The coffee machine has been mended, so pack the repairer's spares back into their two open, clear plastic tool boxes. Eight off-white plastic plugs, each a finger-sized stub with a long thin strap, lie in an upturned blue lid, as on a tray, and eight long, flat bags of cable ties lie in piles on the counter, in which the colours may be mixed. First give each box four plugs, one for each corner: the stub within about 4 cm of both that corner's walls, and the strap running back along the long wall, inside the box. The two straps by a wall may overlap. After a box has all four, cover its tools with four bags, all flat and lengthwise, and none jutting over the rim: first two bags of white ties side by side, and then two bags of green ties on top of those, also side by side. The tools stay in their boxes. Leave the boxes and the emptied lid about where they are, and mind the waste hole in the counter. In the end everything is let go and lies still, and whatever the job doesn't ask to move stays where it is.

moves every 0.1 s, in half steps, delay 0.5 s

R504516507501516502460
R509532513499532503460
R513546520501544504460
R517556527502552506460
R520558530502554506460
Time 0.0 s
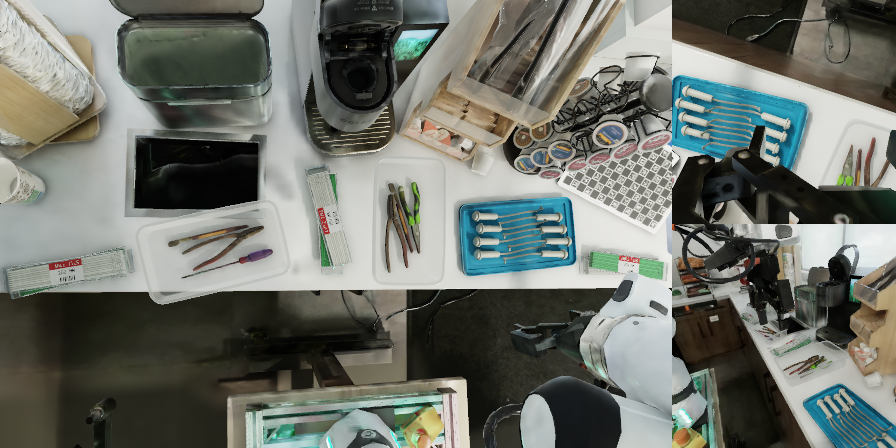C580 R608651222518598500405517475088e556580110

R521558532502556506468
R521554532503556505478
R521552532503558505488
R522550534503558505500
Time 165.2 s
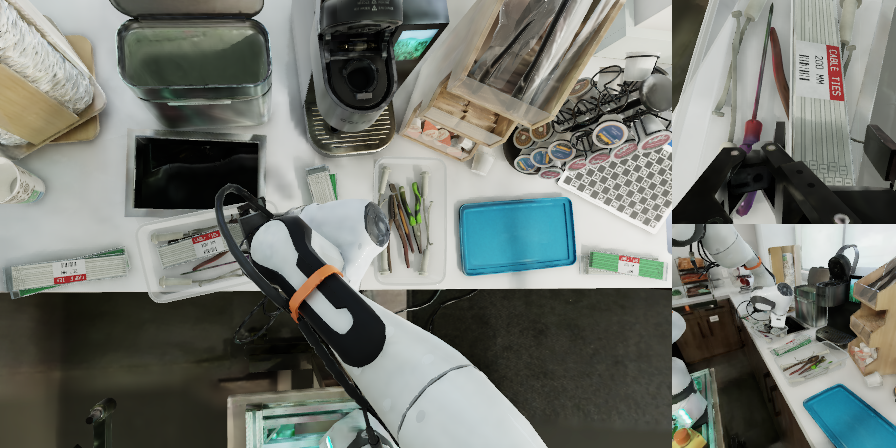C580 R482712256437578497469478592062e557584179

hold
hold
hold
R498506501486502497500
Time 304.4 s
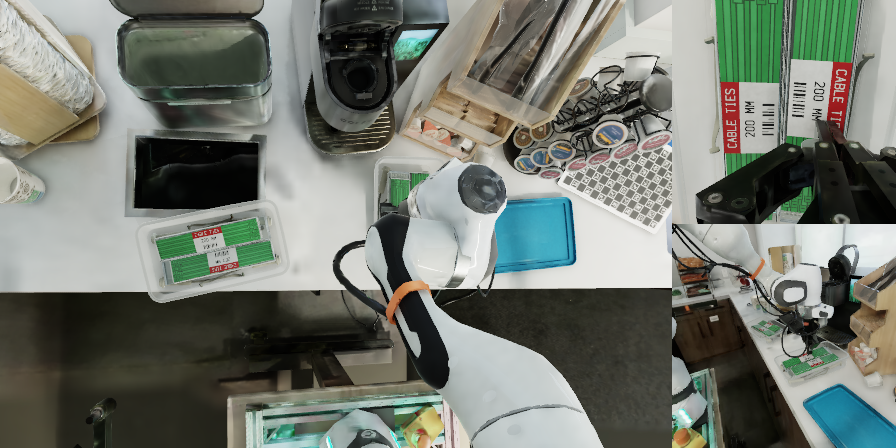C580 R566709270500600500400500500004e557580170

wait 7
R500492500
R500484500
R499466498500500500540
R501450497500500500540
R505424490500500500540
R507406481500500500540
R514394467500500500540
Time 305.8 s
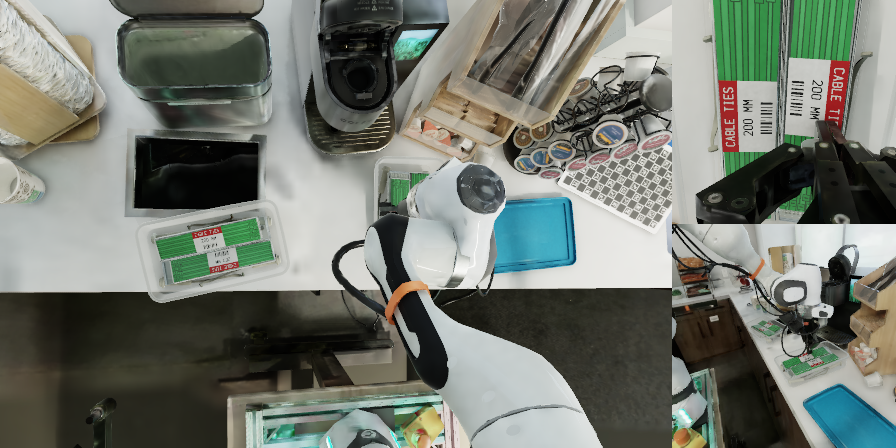C580 R566709270500600500400500500004e557580170

R518392455500500500540
R515422461500498500540
R510456472500496500532
R505488482498496501523
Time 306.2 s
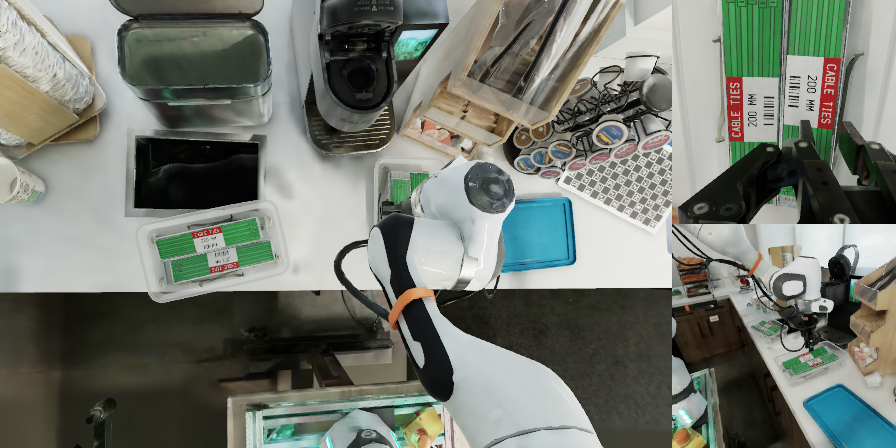C580 R567703269500600500400500500032e557578166

R502506489498496501513
R503510493
R502508496
R503504498
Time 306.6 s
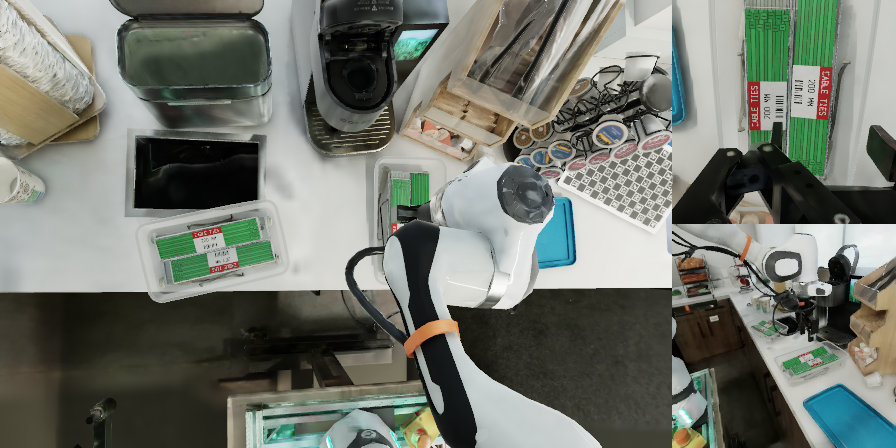C580 R569688265500600501400500501070e556576156

hold
hold
hold
R497500502
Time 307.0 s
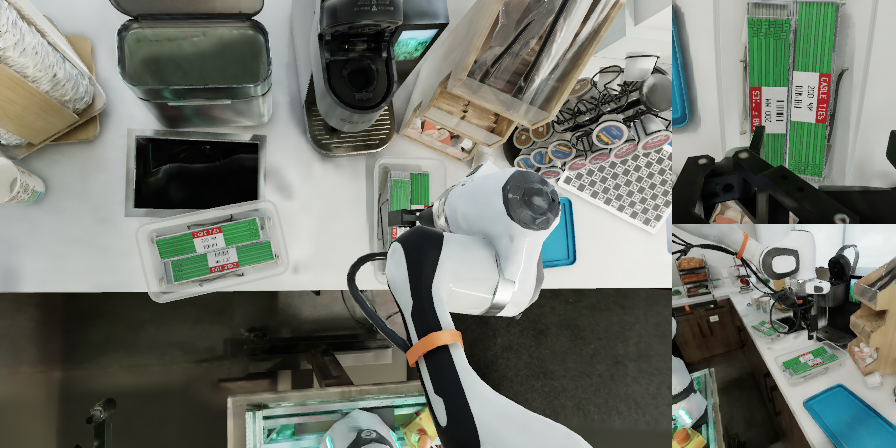C580 R569687263500600500400500500088e556575154

R495500503
R497500502
R498500504
R498500504
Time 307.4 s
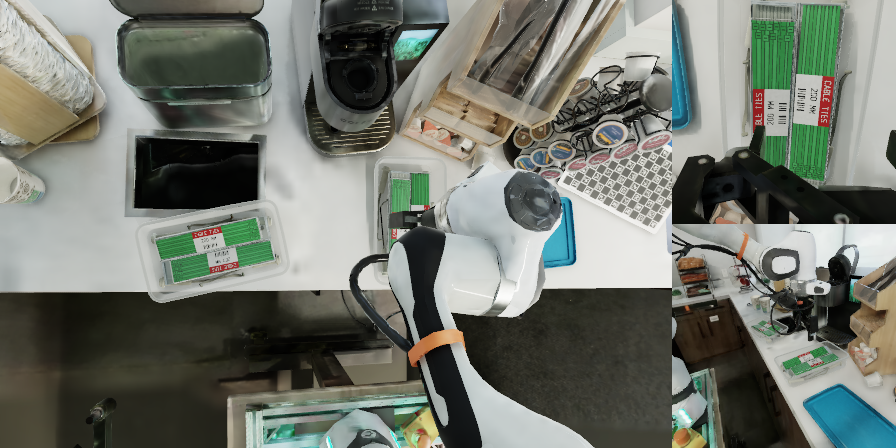C580 R569687263500600500400500499088e556575154

hold
hold
hold
hold
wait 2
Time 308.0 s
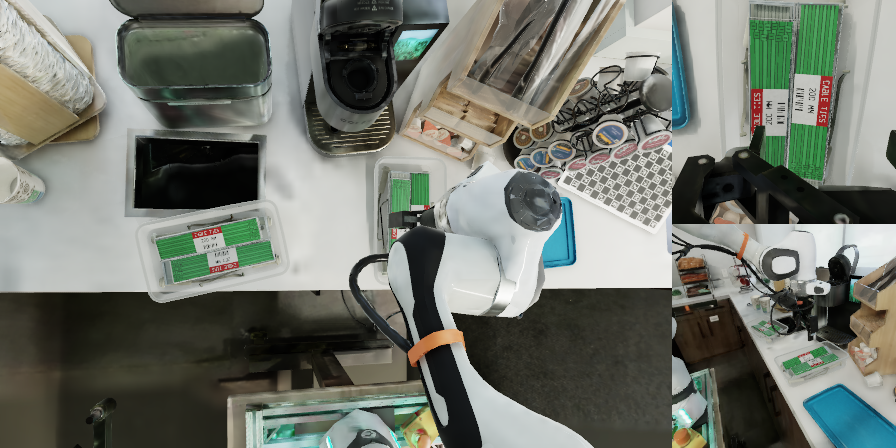C580 R569687263500600500400500499088e556575154

hold
hold
hold
hold
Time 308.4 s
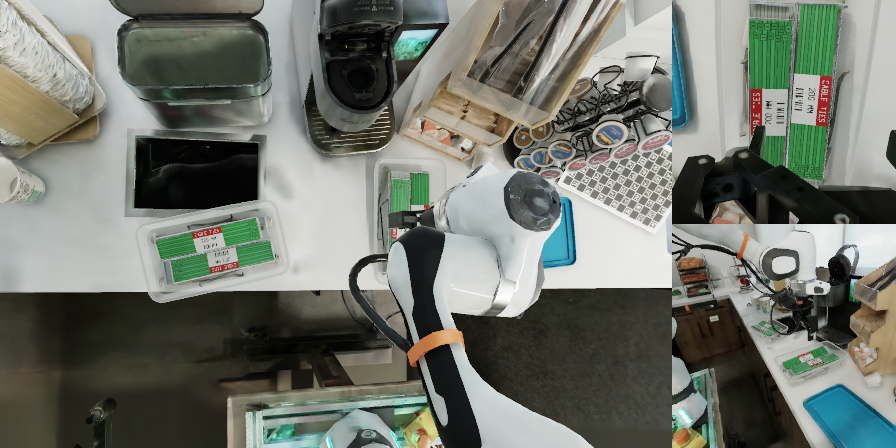C580 R569687263500600500400500499088e556575154

hold
hold
hold
hold
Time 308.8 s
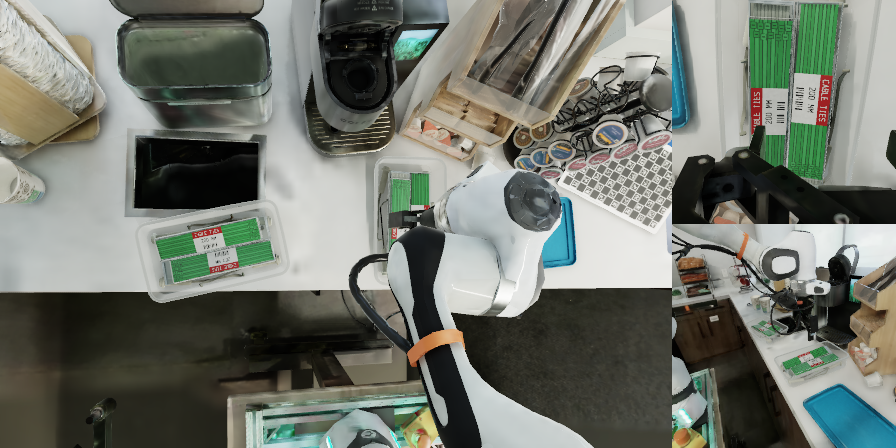C580 R569687263500600500400500499088e556575154

hold
hold
hold
hold
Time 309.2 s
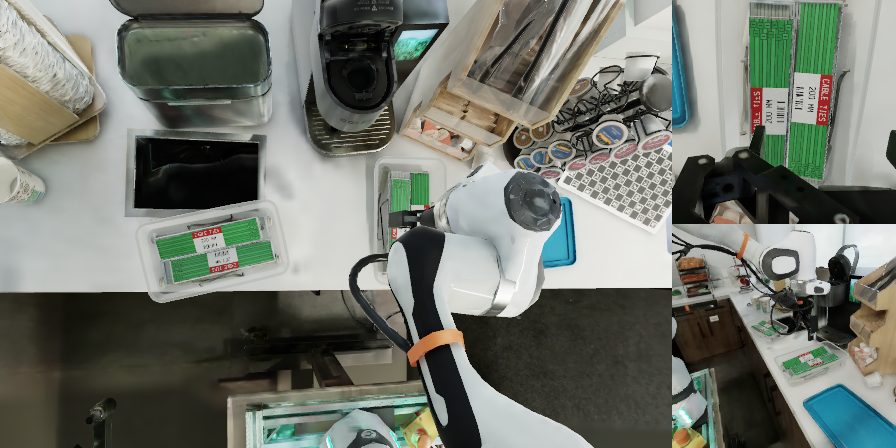C580 R569687263500600500400500499088e556575154

done
